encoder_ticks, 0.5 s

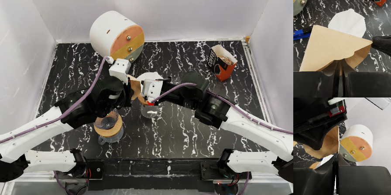R joints 57 63 60 -3 -9 -43, 210 21 356, 41 90 -11, 70 -24 67, 0. L joints -60 62 68 -38 -30 -27, 213 68 301, 80 -40 -44, -37 -92 16, 0. Camera -210 -15 952, 52 4 -85, 1 -100 -4
2695,2762,2728,2012,1950,1560,0,1362,2748,2825,1620,1711,1742,0

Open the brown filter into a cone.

2695,2762,2729,2012,1950,1560,0,1318,2725,2982,1384,1691,1720,0
